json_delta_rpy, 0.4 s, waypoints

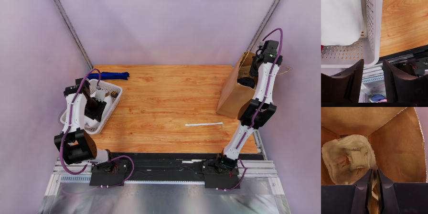R 466 -508 251, 55 -33 -77, -35 -93 14, 10. L 222 372 163, 15 -6 -99, -35 -94 1, 36. Camera -172 12 954, 51 1 -86, 1 -100 -1

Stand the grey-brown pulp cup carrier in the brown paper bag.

{"right": {"position": {"x": -1.8, "y": 10.4, "z": -132.0}, "rotation": {"roll": 2.0, "pitch": 7.3, "yaw": -0.9}, "grip": 0.05}, "left": {"position": {"x": -0.3, "y": 0.1, "z": -0.1}, "grip": 0.43}}
